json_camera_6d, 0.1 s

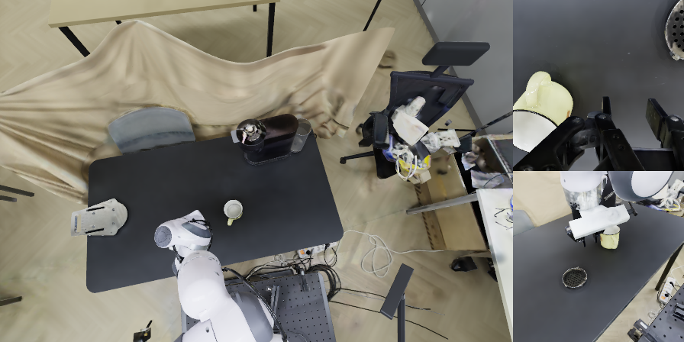R -259 241 1118, 14 8 99, -98 -14 15, 40. Camera 1258, 0 -31 -95
{"arm": {"position": [-0.259, 0.241, 1.118], "rotation": [-0.150, 0.987, -0.060, -0.979, -0.139, 0.150], "gripper": 0.040}}

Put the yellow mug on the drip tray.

{"arm": {"position": [-0.227, 0.215, 1.109], "rotation": [-0.148, 0.981, -0.122, -0.978, -0.127, 0.167], "gripper": 0.039}}
